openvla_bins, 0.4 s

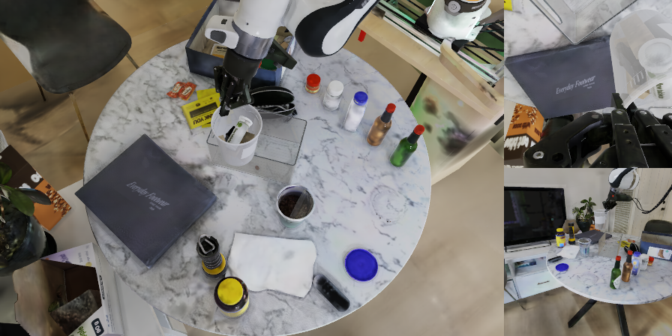R -65 -135 902, -33 65 68, 56 72 -42, 5. Camera 1049, 0 -45 -89

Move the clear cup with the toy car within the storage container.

124 100 170 128 114 102 0
